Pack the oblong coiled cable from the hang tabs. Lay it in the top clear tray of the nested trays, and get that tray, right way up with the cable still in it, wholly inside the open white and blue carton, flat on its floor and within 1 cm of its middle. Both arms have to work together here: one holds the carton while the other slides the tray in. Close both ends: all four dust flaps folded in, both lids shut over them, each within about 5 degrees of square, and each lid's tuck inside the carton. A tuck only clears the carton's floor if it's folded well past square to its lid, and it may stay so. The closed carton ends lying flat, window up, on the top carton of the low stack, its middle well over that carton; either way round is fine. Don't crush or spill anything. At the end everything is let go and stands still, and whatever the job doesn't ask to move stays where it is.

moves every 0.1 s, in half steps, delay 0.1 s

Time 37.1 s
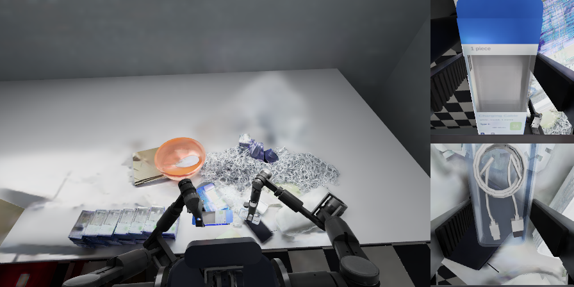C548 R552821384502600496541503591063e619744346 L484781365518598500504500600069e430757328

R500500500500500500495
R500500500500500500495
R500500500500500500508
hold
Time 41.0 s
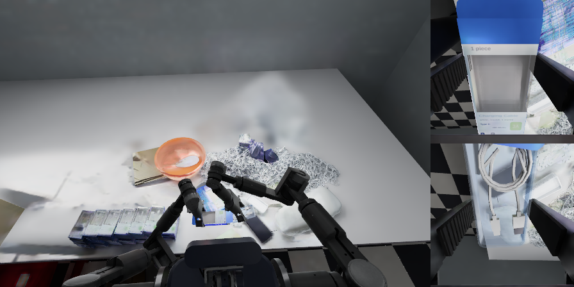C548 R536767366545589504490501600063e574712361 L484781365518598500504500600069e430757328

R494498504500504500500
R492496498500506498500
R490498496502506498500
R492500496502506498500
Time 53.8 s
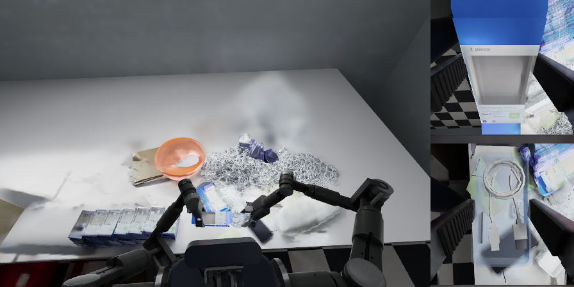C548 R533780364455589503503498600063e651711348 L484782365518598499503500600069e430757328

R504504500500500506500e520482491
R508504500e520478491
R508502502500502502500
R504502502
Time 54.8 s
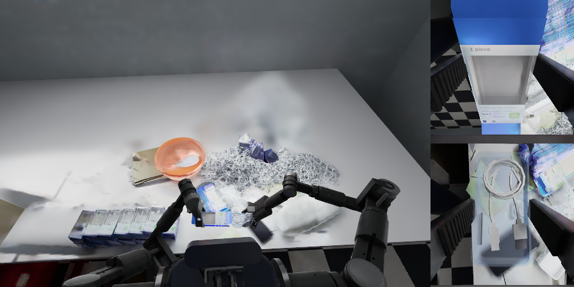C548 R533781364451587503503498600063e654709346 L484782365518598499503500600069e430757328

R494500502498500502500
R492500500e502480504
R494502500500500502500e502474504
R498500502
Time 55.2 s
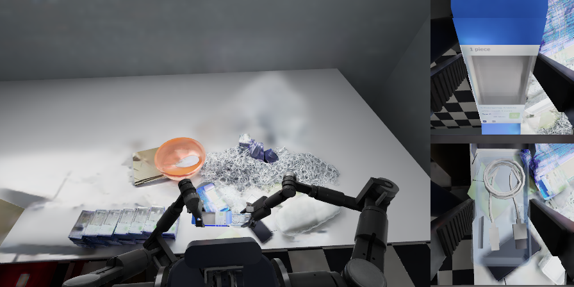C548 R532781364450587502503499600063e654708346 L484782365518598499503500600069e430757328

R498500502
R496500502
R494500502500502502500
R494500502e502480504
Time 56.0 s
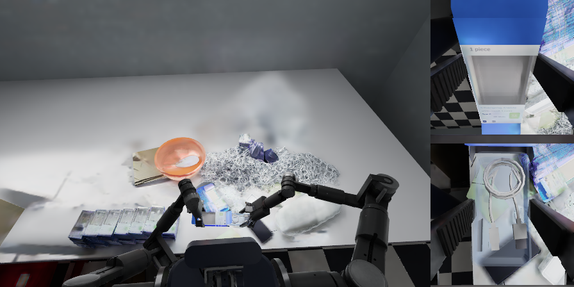C548 R530781364449586503504499600063e653703348 L484782365518598499503500600069e430757328

R494500500e500482504
R496500500500500502500e500478504
hold
hold
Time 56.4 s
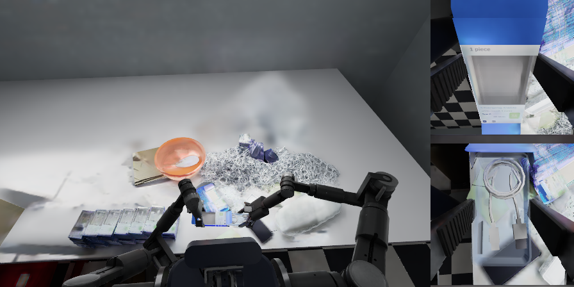C548 R529781364449586503504499600063e653701349 L484782365518598499503500600069e430757328

hold
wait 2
R498496500500500494500
R498492502501498486500
R492490502501498488500
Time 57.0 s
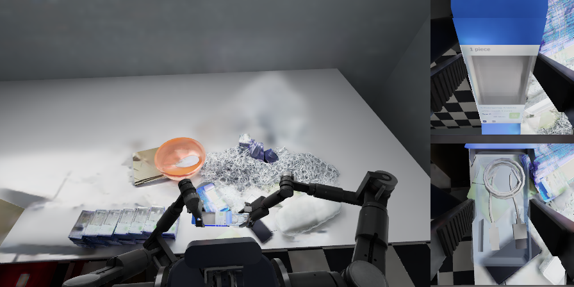C548 R530781364453588502504500600063e650699350 L484782365518598499503500600069e430757328

R490490502500500490500
R492494500e481474515
R494496500e494482506
hold
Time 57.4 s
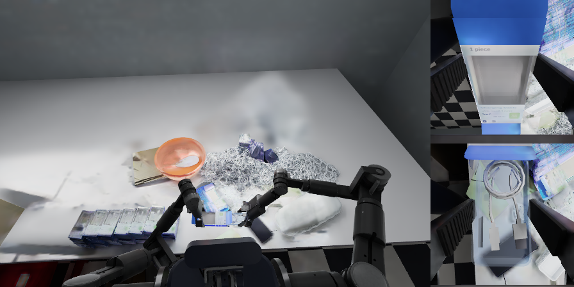C548 R529780364457590503504499600063e645695354 L484782365518598499503500600069e430757328

hold
hold
R496498498
R494496498
R494496500
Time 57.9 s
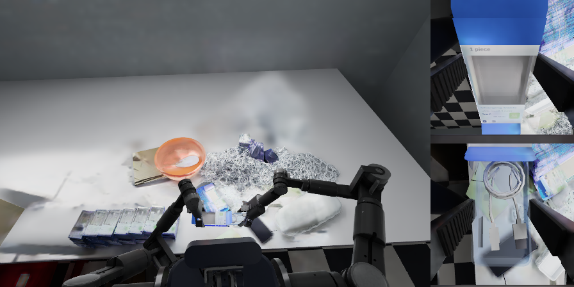C548 R528779364457590503504499600063e645695354 L484782365518598499503500600069e430757328

R494496500
R496498498
Re502486500
Re502486500
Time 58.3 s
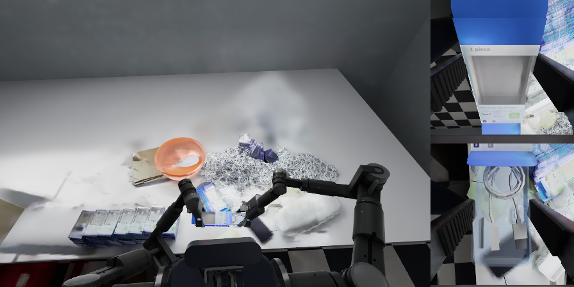C548 R527779364457590502504499600063e644694355 L484782365518598499503500600069e430757328

hold
hold
hold
R500500500500500504500
R498500500500498506500
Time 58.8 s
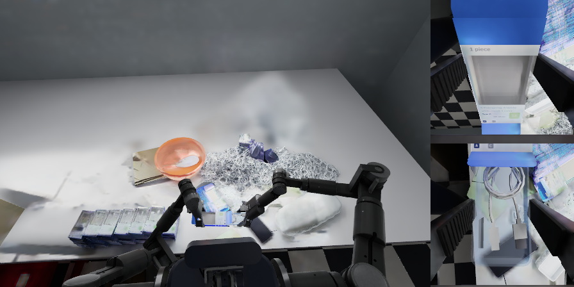C548 R527779364456590503504499600063e645693355 L484782365518598499503500600069e430757328

R500502502500500504500
R496502502500500504500
R496502500
R496502500500500504500e502482500
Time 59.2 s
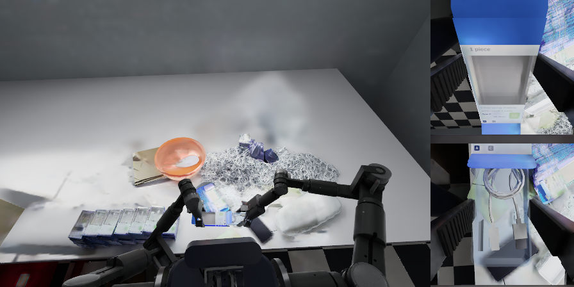C548 R527779364455589502503499600063e646694354 L484782365518598499503500600069e430757328

R494500500e500478500
R498498504
R496500502
R494500500
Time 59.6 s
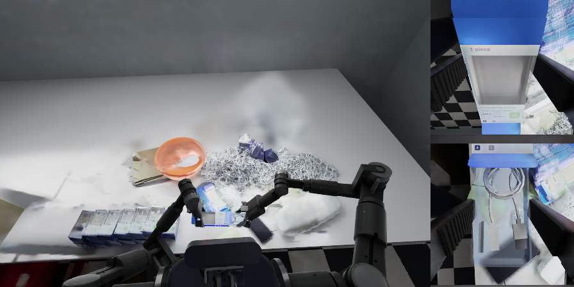C548 R526780364454589502503500600063e646692354 L483782365517598499503500600069e430757328

R496500500
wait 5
R500498500
R502498498
R502498500
R504498500
hold
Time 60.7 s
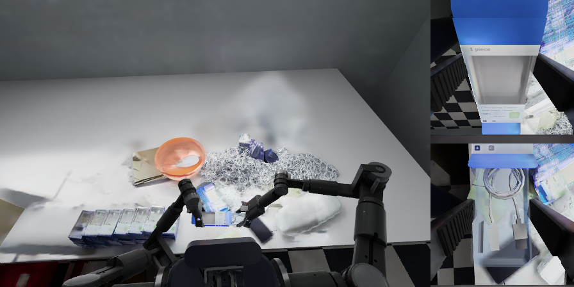C548 R527780364454589502503500600063e646691354 L484782365518598499503500600069e430757328

R504500500e504480498
R504500500e504476498
R506496502
R502496502
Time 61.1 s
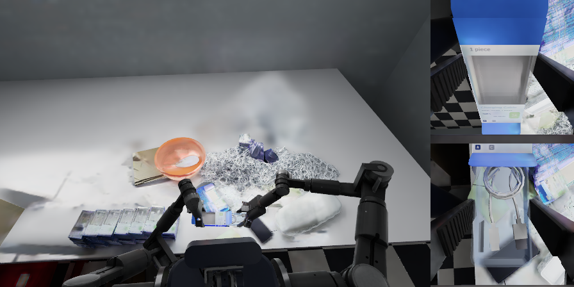C548 R527779364453588502503499600063e647689354 L484782365518598499503500600069e430757328

hold
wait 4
R496500502
R494500502
R496500500
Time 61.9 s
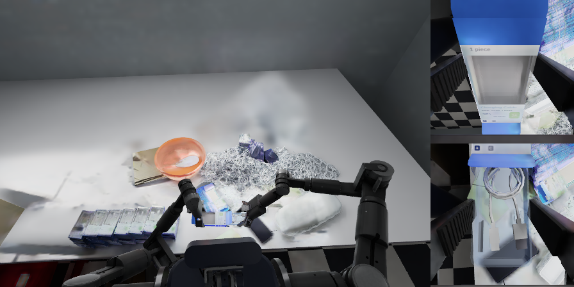C548 R527779364453588502503499600063e646688354 L484782365518598499503500600069e430757328

R496500500500500502500
R494500500e496484502
R496502502e494480504
R498502502
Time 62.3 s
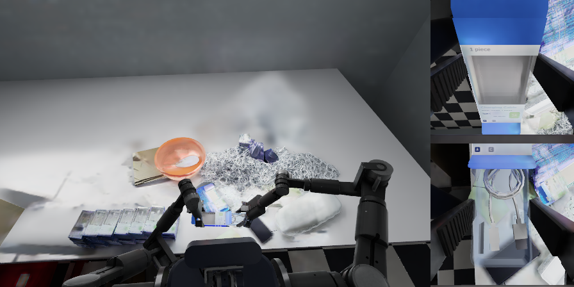C548 R526780364453588502503500600063e646687354 L483782365517598499503500600069e430757328

hold
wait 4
R502500500
R504500500
R508500498
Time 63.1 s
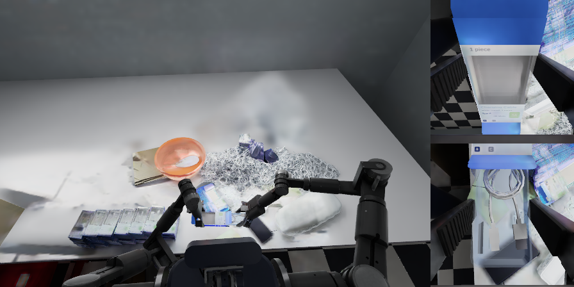C548 R526780364453588502503500600063e646686354 L483782365517598499503500600069e430757328

R508500498
R506500500
R504498502e500482498
R502496502e500478500
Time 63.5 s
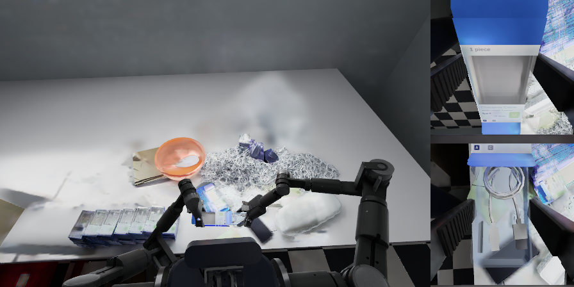C548 R527779364452588502503500600063e646686354 L484782365518598499503500600069e430757328

R502498502
R498496502
R496496502
R494496502
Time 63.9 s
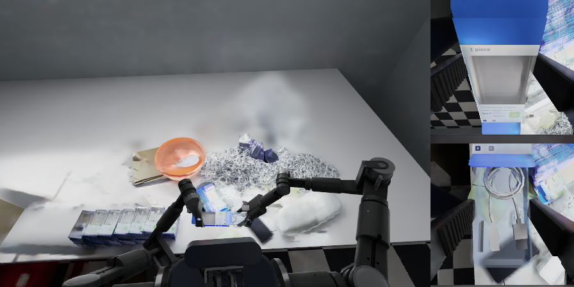C548 R527779364453588502503500600063e646683354 L484782365518598500503500600069e430757328

R494496500e492482504
R494498500e492480504
R496498502
R496498502
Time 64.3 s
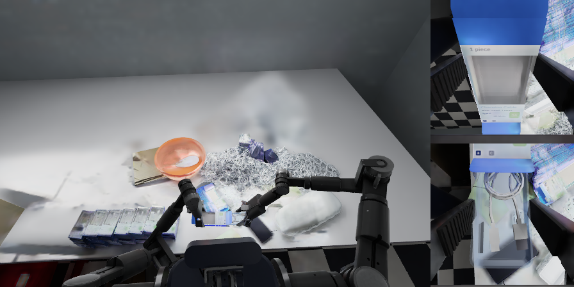C548 R526779364453588502503500600063e645681355 L484782365517598500503500600069e430757328

hold
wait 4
R496500500
R494500500
R494500500500500502500
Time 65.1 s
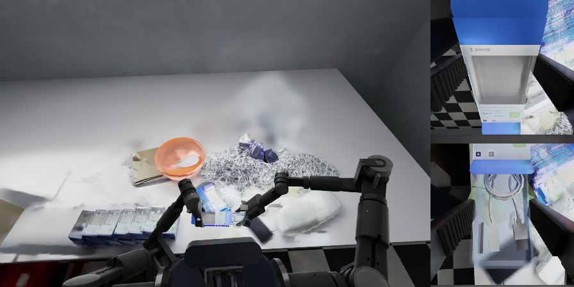C548 R526779364453588502503500600063e644681355 L483782365517599499503500600069e430757328

hold
hold
Re500490500
Re500490500
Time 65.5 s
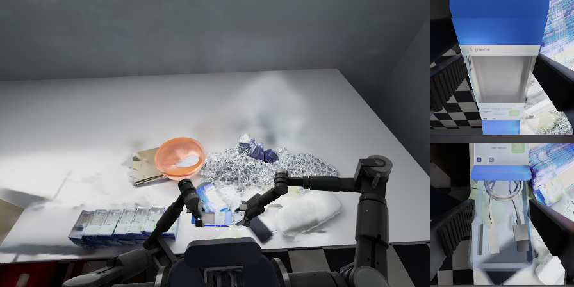C548 R525778364452588502503500600063e644681355 L483782365517599499503500600069e430757328

hold
hold
hold
hold
R506502498500500506500
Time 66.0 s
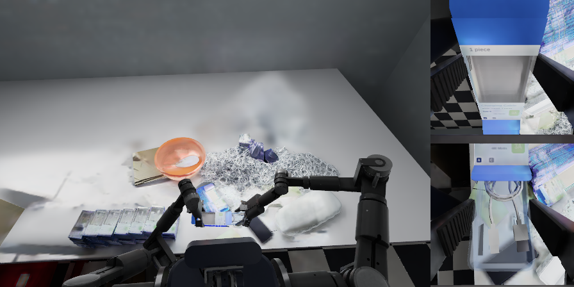C548 R525778364452588502503500600063e645681354 L483782365517598499503500600069e430757328

R510502498502500510500
R514504501500500510500
R512506499500500510500
R510508500500500510500
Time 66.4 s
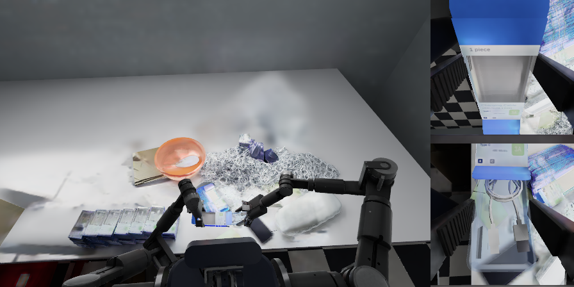C548 R526778365445583502502499600063e650684351 L484782365518598500503500600069e430757328

R510508500500498510500
R510508502500500510500e525510483
R510508500498502508500e519502487
R510508500498500504500
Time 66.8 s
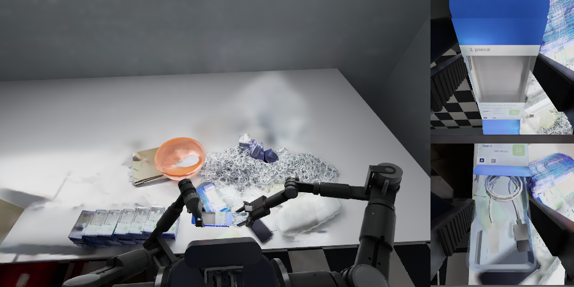C548 R527779364439579501501499600063e655687348 L484782365518598499503500600069e430757328

R506506502500498504500
R506506502500496506500
R506504502
R506506502500498504500
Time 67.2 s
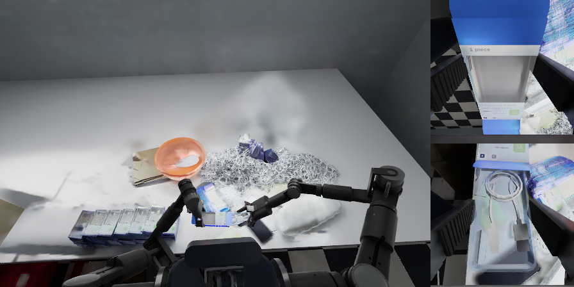C548 R528780365436577500498499600063e658690346 L484782365518598499503500600069e430757328

R504504502
R506506502498498504500e508504494
R504504502
R506506502500500504500
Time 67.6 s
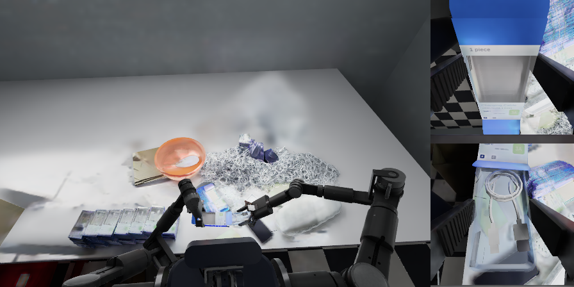C548 R528780365434575498496499600063e659692345 L484782365518598499503500600069e430757328

R504504502500498506500
R506506500498496504500
R504506502500496504500
R504504502
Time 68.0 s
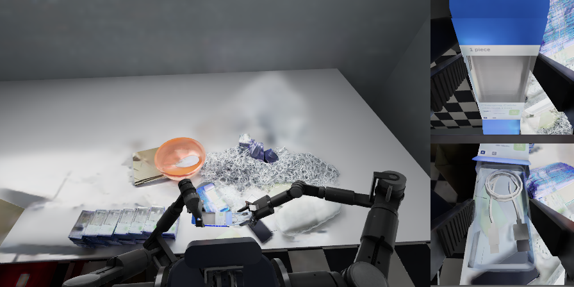C548 R529781366431572496493498600063e661695343 L484782365518598499503500600069e430757328

R504504500
hold
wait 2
R498500500502500504500
R496500500504500504500
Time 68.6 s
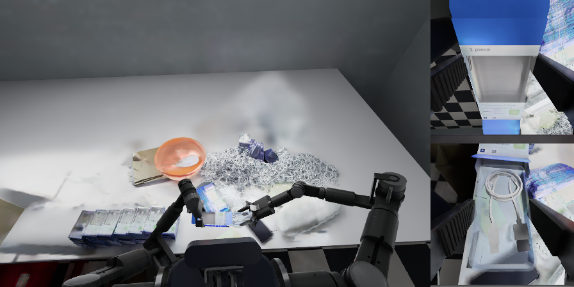C548 R529781366430571497493497600063e661696342 L484782365518598499503500600069e430757328

R496502498504500504500
R496500500
R498502500502500502500
R496500500
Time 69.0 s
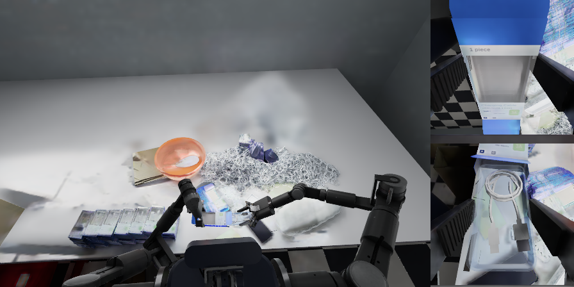C548 R528782366429570498493496600063e662697342 L484782365518598499503500600069e430757328

R494500500504500502500
R494500500
Re498490502
Re498490502
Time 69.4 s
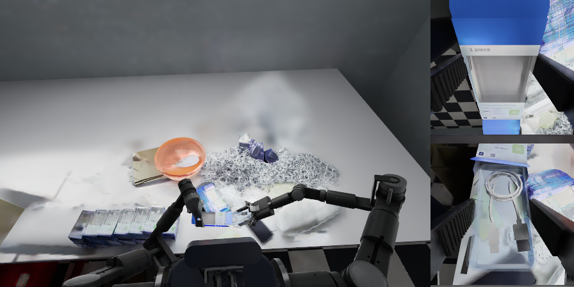C548 R528782366428569499493494600063e662697342 L484782365518598500503500600069e430757328

hold
hold
hold
hold
hold
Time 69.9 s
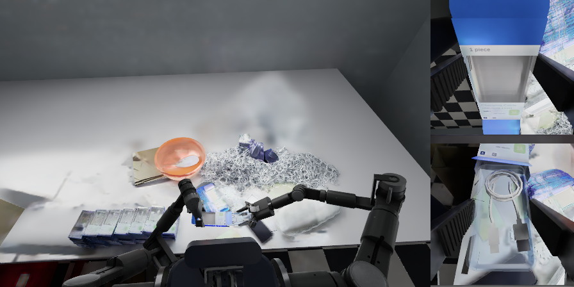C548 R528782366428569499493494600063e662697341 L484782365518598500503500600069e430757328

R512500501
R524502499
R530504497500502502500
R524504499
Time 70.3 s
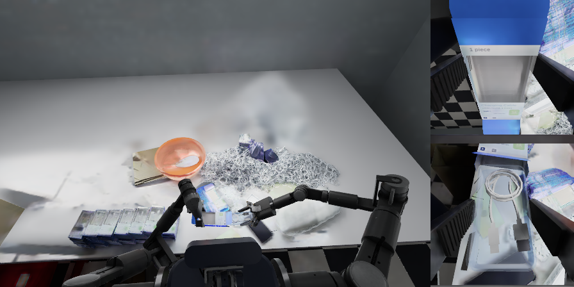C548 R531782366428569500493493600063e665697339 L484782365518598500503500600069e430757328

R526506501498506500500
R526506505498506502500
R528508505498506502500 Le490496510
R530508505498506500500 Le488496509
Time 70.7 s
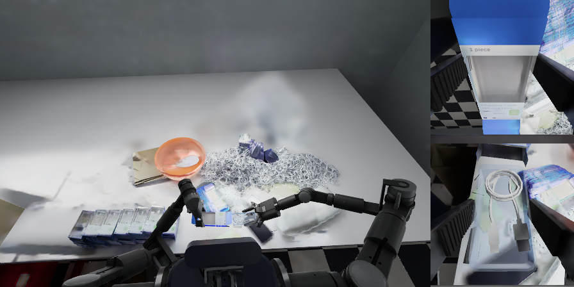C548 R536783366427568501497494600063e669698335 L485781365518598499504500600069e430757328

R526506505500506500500 L496500504
R519508513500508500500
R517512519500512500500
R517512521500514500500 L502500500500500498500
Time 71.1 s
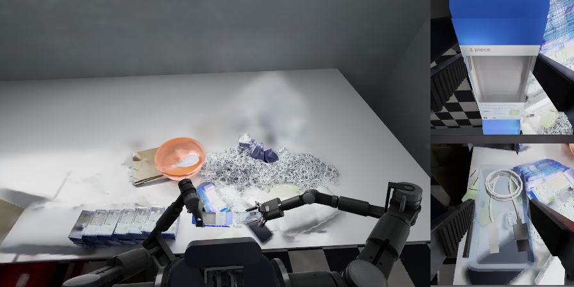C548 R540784369427568506503494600063e671698332 L484781365518598499504500600069e429757329

R517514519498512500500 L500500502
R517514519498512500500 L500502502498500496500
R513510515500510500500e502486500
R513508515500510500500e500484502 L500500502
